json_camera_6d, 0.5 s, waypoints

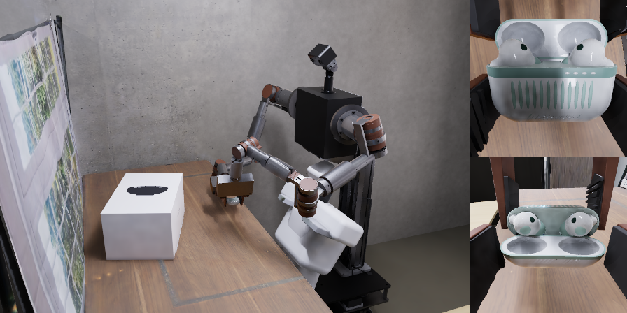R -18 179 1817, 19 51 -84, -98 7 -19, 61. L -9 194 1770, -7 74 67, 98 -6 17, 61. Camera 915, 0 -94 -34
{"right": {"position": [-0.018, 0.179, 1.817], "rotation": [0.040, -0.857, -0.513, -0.981, 0.065, -0.185], "gripper": 0.061}, "left": {"position": [-0.009, 0.194, 1.770], "rotation": [-0.166, -0.672, 0.722, 0.984, -0.061, 0.170], "gripper": 0.061}}

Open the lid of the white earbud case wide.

{"right": {"position": [-0.018, 0.181, 1.818], "rotation": [0.040, -0.857, -0.514, -0.980, 0.066, -0.185], "gripper": 0.072}, "left": {"position": [-0.010, 0.185, 1.774], "rotation": [-0.168, -0.675, 0.719, 0.983, -0.055, 0.178], "gripper": 0.050}}
